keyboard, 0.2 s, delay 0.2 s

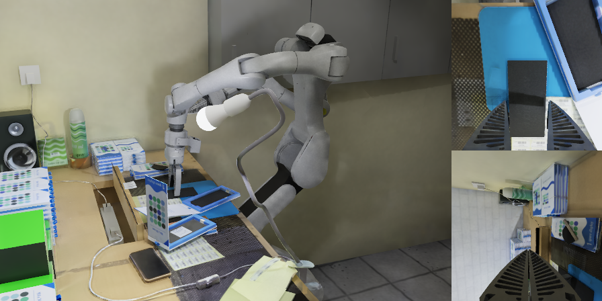R -171 552 1998, -87 38 -32, 36 92 13, 0. L -201 792 1744, -7 100 -3, 34 0 -94, 78. Camera 820, 0 34 94, 100 0 0

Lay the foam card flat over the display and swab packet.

L> f3
